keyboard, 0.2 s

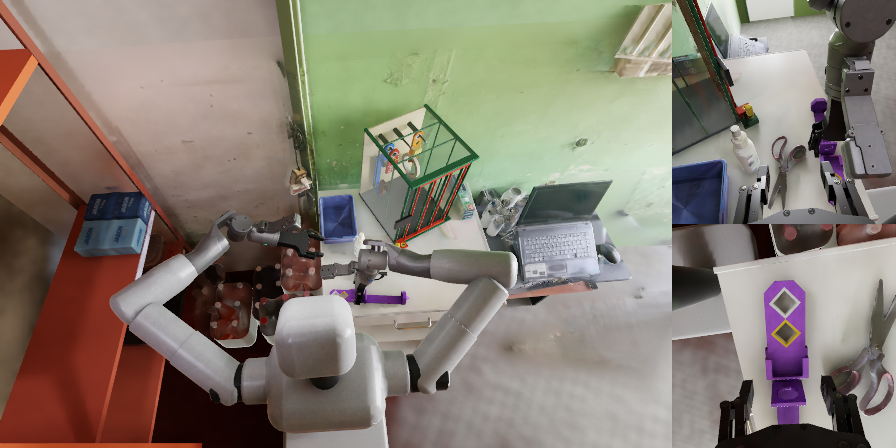R 55 1166 442, -15 99 1, 4 0 100, 63. L -62 999 530, 91 41 -1, -2 1 -100, 50. Camera 1241, -1 85 52, 100 1 0

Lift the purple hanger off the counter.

R> f1 w1
